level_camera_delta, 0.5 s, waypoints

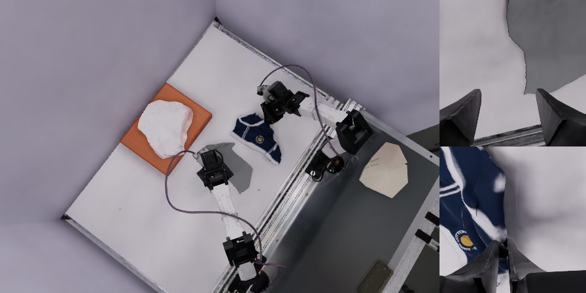R 207 1347 360, -48 88 -1, 69 39 61, 9. L 0 1307 99, -3 98 17, 77 -9 63, 59. Camera 1394, 0 98 18, 100 0 0

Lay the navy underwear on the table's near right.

R495499500499499504491 L497500508502499503499
